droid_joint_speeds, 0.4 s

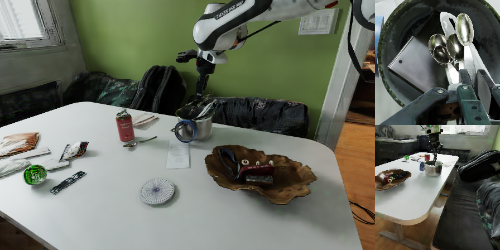R joints 10 59 -17 -54 21 125 138, 846 19 171, 23 5 -97, 54 -83 9, 13. Camera 243 572 430, 71 -56 -43, -64 -77 -4

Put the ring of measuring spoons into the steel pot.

[-0.01, 0.13, 0.01, 0.09, -0.01, 0.05, 0.07, 1.00]
